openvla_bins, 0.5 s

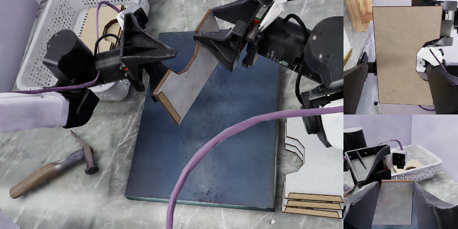R 59 -139 581, -85 -47 24, 52 -81 27, 49. L 9 -80 643, 95 -19 -26, -32 -47 -82, 85. Camera 717, -30 -45 -84

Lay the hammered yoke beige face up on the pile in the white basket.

128 128 126 129 128 128 19 131 129 127 125 131 128 254
